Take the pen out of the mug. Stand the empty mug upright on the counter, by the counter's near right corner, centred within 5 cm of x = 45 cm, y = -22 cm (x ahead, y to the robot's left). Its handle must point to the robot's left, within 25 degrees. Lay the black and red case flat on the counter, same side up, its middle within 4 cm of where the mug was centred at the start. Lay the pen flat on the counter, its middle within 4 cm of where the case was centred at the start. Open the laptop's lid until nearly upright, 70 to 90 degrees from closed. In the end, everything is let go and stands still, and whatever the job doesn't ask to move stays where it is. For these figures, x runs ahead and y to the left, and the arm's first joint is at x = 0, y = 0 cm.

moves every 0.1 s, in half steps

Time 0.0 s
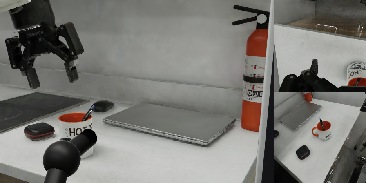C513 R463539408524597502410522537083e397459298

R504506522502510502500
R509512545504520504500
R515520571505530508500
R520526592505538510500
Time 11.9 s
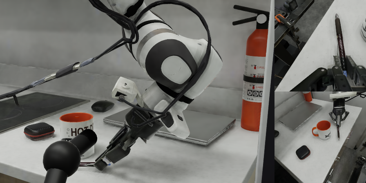C513 R479587428430572503504500600013e457462363

hold
hold
hold
R502502500498500500519
R502502500498500500519
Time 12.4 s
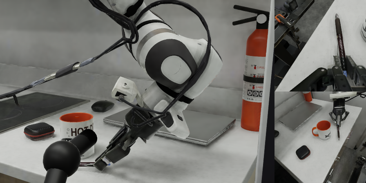C513 R479587428430572503504500600017e457462363

R502502500498500500519
R502502500498500500511
hold
hold
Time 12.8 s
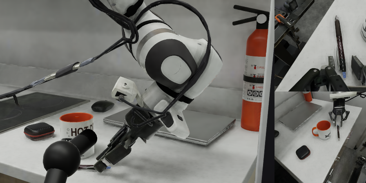C513 R479587428430572503505500600032e457462363

hold
hold
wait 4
R502472502500500498500
R502442502498502494500
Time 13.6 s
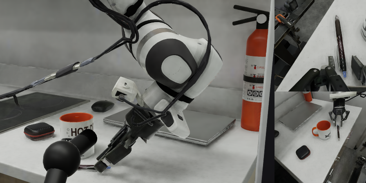C513 R480587428431572503505501600032e456462363

R502396502495508480500
R500360500494514466500
R490340499493518455500
R476338494492520449500
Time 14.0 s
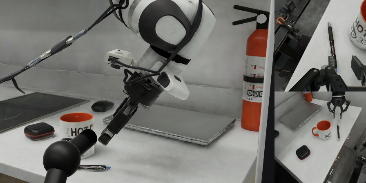C513 R482569431442581504511504599032e446455356

R454374501492520447500
R439412512492522445500
R422462525492520447506
R418494530492520449506
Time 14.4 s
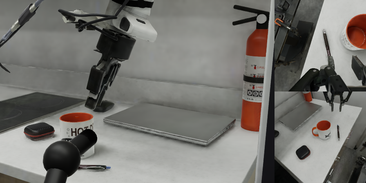C513 R475554434466594503522505597036e429448344

R432512523495516462505
R445522518496514466500
R461524515498512470500
R469524514498512472500
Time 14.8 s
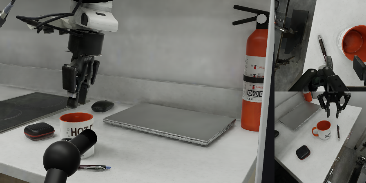C513 R466556439483598501530504595038e421447341

R469520512500510476500
R475516508499508482500
R482514505501506484500
R486514503501504486500
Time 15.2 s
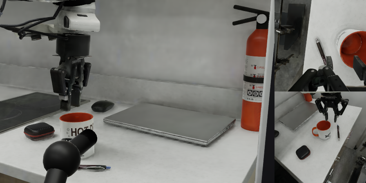C513 R462558441491600500534503594038e419447340

R488514503501504486500
R486516503501504488500
R484516505501504488500
R484516505501502488500
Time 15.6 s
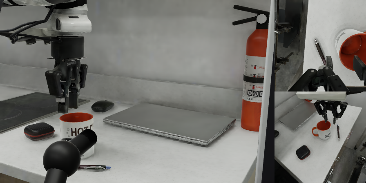C513 R461559442497600499537502593038e419448341

R488512503501500490500
R492510501502500494500
R494508500
R498506498
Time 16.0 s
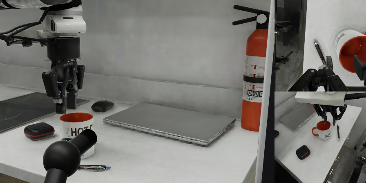C513 R460560442499600499537502593038e418448341

R498506498
R496506498
R496506498
R496502498
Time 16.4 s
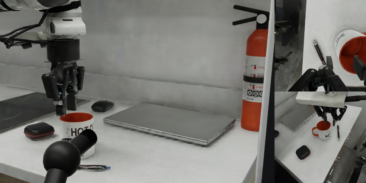C513 R460561442500600499537501593038e418448341

hold
hold
hold
hold
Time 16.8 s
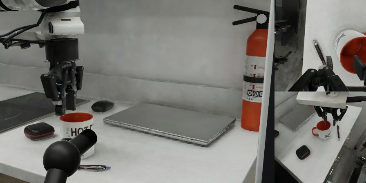C513 R459560442501600500537500593038e417448340

hold
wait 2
R502524502
R502546502
R504562502
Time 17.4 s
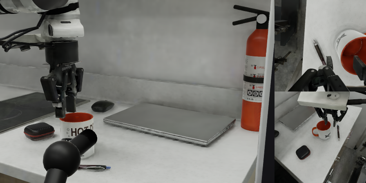C513 R459563442501600501537499593038e418448340

R504572504
R506562506
R507550509
R507532509498500500462
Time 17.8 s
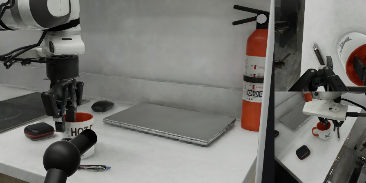C513 R459571441500600501536499593037e420448343

R507520509498500500462
R508512507498500500464
R508508507498500498474
R508506507498500498482
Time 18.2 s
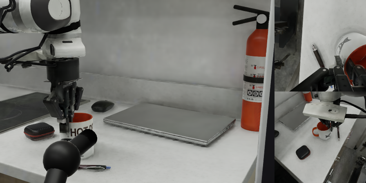C513 R459572442500600501536499593007e421448344

R508508505498500500491
R506508504
R506508504
R506508504
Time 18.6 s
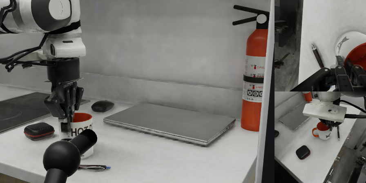C513 R460572442500600501536499593004e421448345

R504508504
R502508502
R500508500
R498508498
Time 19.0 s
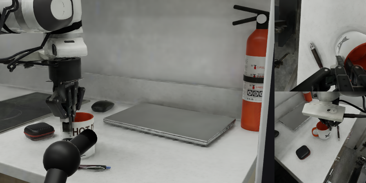C513 R460572443500600501536499593004e422448345

R498478496
R501448492
R524438478498490502496
R547430465500480500496
R561428458502474500496
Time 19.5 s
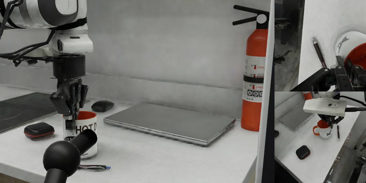C513 R464569440499600498533502594004e422448344

R572436447504470498496
R574446441504466498496
R575454437504462498496
R550460449504470498496
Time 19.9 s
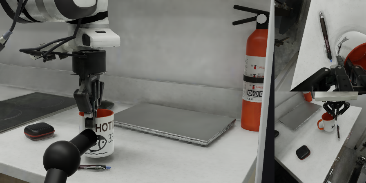C513 R476566433499600498520502598004e422448342

R548464447504470498496
R550464447504466498496
R560464440504462498496
R548462451504470498496
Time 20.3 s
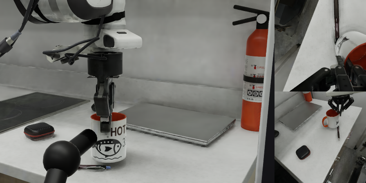C513 R485567427499600498506502600004e424448341

R552462449504470496496
R554462448506466496496
R562464444506462498496
R545464455506470498496
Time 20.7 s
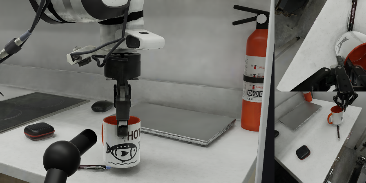C513 R495566420499600497493503600004e425448340

R551464455506470498496
R555466456506466496496
R565466452506462496496
R553466466506470496496
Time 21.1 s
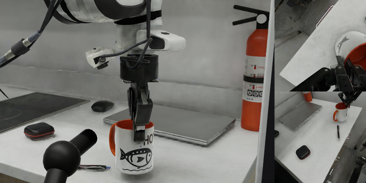C513 R503566412499600497479503598004e426448339

R559466466506470496496
R564468468506466496496
R575470463506462498496
R562470474508470499496
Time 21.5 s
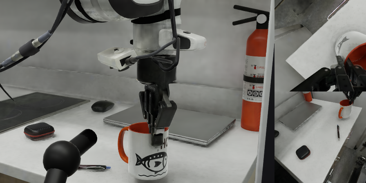C513 R512566405499600497466503594004e428448339

R566472471506470498496
R570472469506468498496
R579470463506462496496
R564470474506470496496
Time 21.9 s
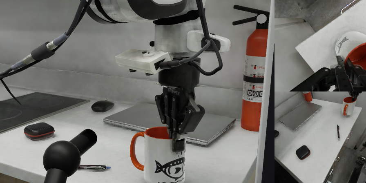C513 R521566398498600497454502589004e432448339

R566474473506470496496
R564478474506470496496
R566480475506470496496
R558480480506474496496
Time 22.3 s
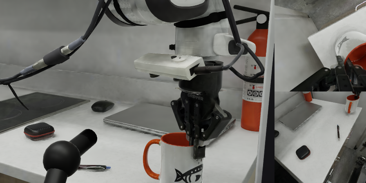C513 R529567392499600497444502583004e436449341

R543490491506480496496
R528496502506486496496
R515500509506488496496
R511498513508490497496
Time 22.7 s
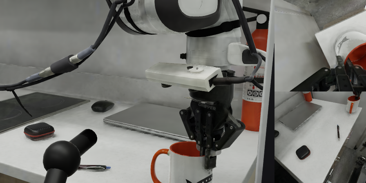C513 R533571390499600496440502580004e439450342

R509490513508492497496
R507488511508494497496
R505494510508496497496
R505496510508496499496
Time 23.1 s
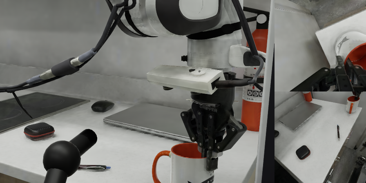C513 R534571391499600497439502579004e440450343

R503502510508496499496
R501508508508496499496
R501508508508496499496
R501508508506496498496
R499508508506496498496
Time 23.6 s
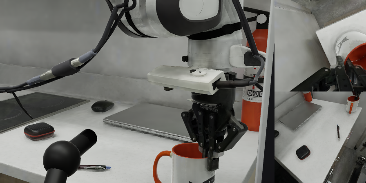C513 R534571391500600497439502579005e440450343

R499508508506496498496
R499508508506496498496
R499508508506496498496
R499508508506496500496
R499508508506496500496
R499508508506496500496
R499508508506496500496
R499508508506496500496
R499508508506496500496
R499508508506496500496
R499508508506496500496
R499502508506496500526
R499496508506496500526
R499496508506496498524
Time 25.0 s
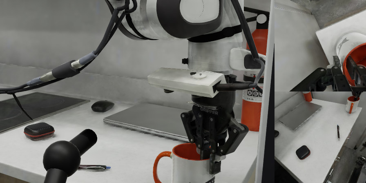C513 R534573391499600496439502579019e441450343

R499488510508496499515
R499456510508496499507
R499428510508496499500
R497414510508496499500
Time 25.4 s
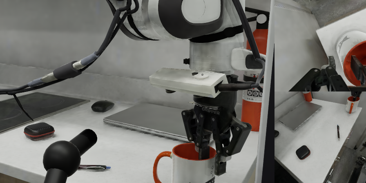C513 R535571391500600497439502579030e441450343

R494406506508496499500
R473412516506496500500
R454418529506496500500
R433436547506496502500
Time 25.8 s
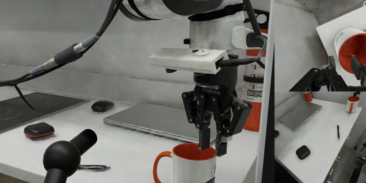C513 R534563393500600497438502579030e437449342

R415450562504496502500
R405462570
R420470553
R418474548504498500540
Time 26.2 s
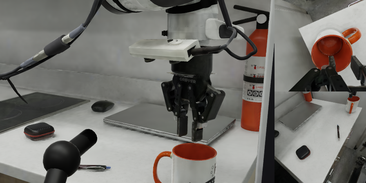C513 R525561403499600497437502578031e434449341

R417474546504498500540
R408472554504498500540
R421470543504498500540
R419470544504498502534
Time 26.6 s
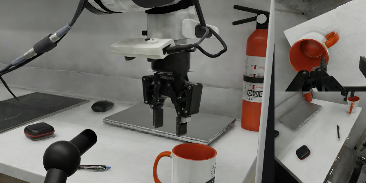C513 R516561411499600496436502577062e432448342

R417470544504498502526
R408472552506500502518
R421472543506500502509
R417472546506500502500
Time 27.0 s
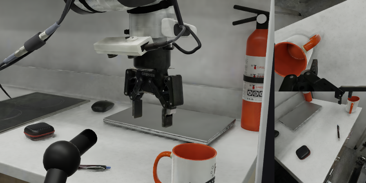C513 R508561418500600496436503577083e430448342

R412472548506500504500
R404472555506500504500
R417472544506500504500
R417472544506500504500
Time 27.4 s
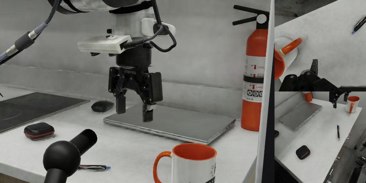C513 R498561426500600496435503576083e429448343

R417470546506500504500
R408470554506500504500
R421470545504500504500
R420470549504500504500
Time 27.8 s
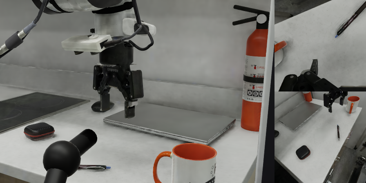C513 R489561433500600496435503576083e427448344

R420470551504500506500
R414470560504500506500
R428474551504500506500
R426476555504498506500
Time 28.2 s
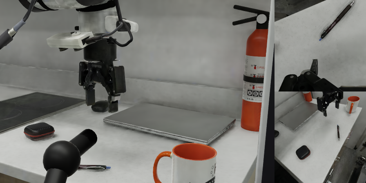C513 R480560441500600496434503575083e426448346

R424478557501500508500
R415478564501500508500
R428478553501500508500
R426482557501500508500
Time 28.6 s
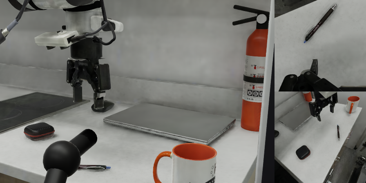C513 R471560448499600496434503575083e427449349

R424486559501500508500
R417488564501500508500
R428486553502500506500
R428494553502500506500
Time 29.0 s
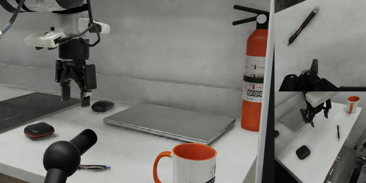C513 R461562456498600496434502575083e428450353

R428500555
R424506561500498506500
R436502552
R438510554
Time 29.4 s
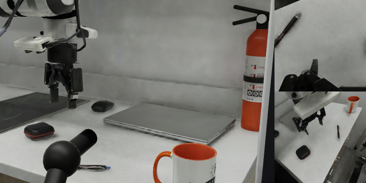C513 R452565463496600495433501574083e429452359

R442518554
R438524560
R448518553
R446520554
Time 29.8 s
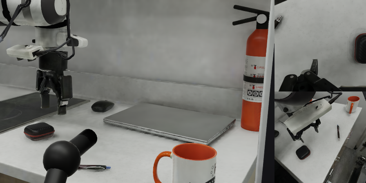C513 R444571469495600494433501574083e431455365

R448520555
R450518555
R452516551
R463506542
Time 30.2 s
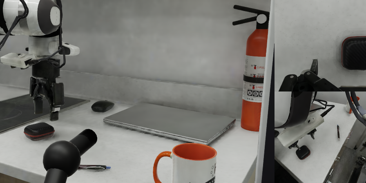C513 R437577475495600494433501574083e432458371

R469500536
R474494532
R476492528
R478490527504498498500
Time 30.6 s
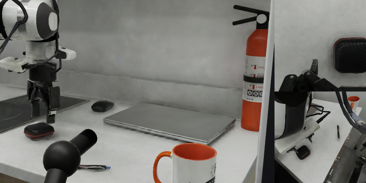C513 R435580478495600494433501575083e433460375

R478490525
R478490525
R478490523
R480488523
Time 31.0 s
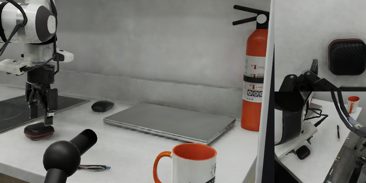C513 R433581480494600494433501574083e433461377

R483484519
R487482515
R491478513
R491478511
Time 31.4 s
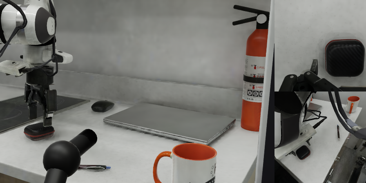C513 R432582481494600494433501574083e433462378

R491478511
R491478509
R493480508
R498484502
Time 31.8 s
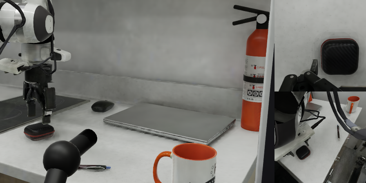C513 R430581483495600495433500574083e433462378

R502488498
R504490494
R505494492
R503496492
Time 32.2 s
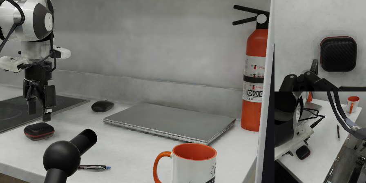C513 R431579483495600496433500574083e432461378

R501500490
R499502490
R499502490
R498500494
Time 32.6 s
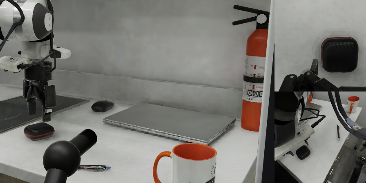C513 R431579482496600496433500574083e432461377

hold
hold
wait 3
R498520500493498508500
R496540502489496513500
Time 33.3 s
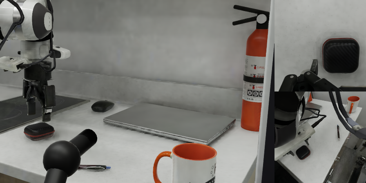C513 R431580481496600495433501574083e432461377

R496558504489496513500
R495570512493496514500
R497564518495498512500
R496554524499498510500
